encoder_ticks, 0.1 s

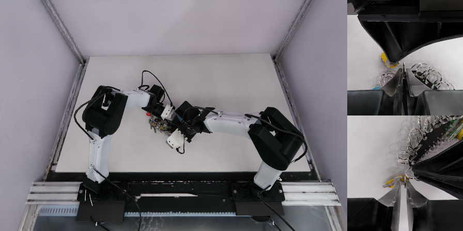R joints 47 101 58 -25 -3 -91, 280 -40 44, 21 31 -93, 61 70 37, 3. L joints -27 126 76 -35 73 94, 289 -9 43, -41 -87 -29, -87 46 -17, 2. Camera -115 -1 853, 49 3 -87, 0 -100 -3
2588,3202,2712,1758,2017,1015,3,1737,3486,2915,1654,2873,3122,2

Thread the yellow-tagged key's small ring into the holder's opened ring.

2588,3202,2712,1758,2017,1015,0,1736,3483,2915,1657,2871,3126,0
